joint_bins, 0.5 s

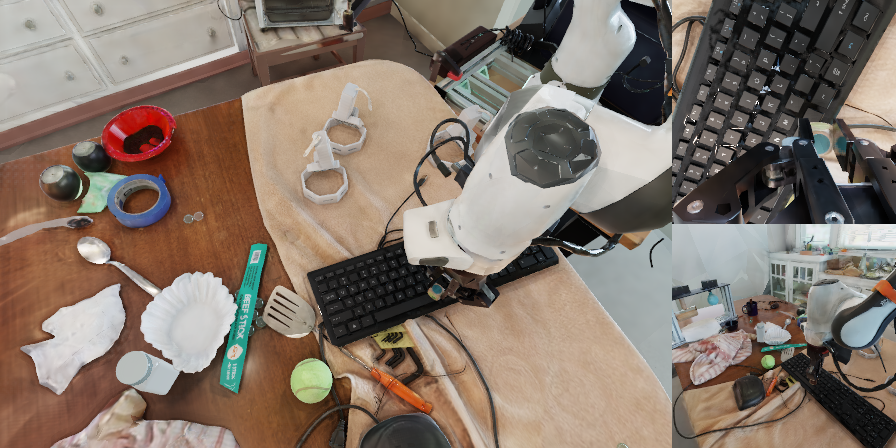R joints 16 16 -5 -131 2 147 7, 520 107 81, -1 1 -100, -4 100 1, 20. Camera 772 128 638, -32 -34 -88, -74 67 1

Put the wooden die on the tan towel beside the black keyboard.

147 123 138 120 124 131 161 0
